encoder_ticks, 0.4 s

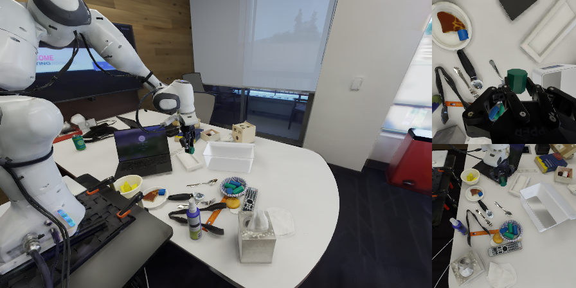R joints 35 34 -42 -124 47 145 37, 557 -75 216, 6 6 -100, 98 19 7, 38. Camera -55 -627 654, 75 47 -46, 52 -85 -2
2449,2437,1569,637,2577,3701,2470,38

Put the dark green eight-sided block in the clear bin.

2381,2551,1581,807,2611,3619,2686,0
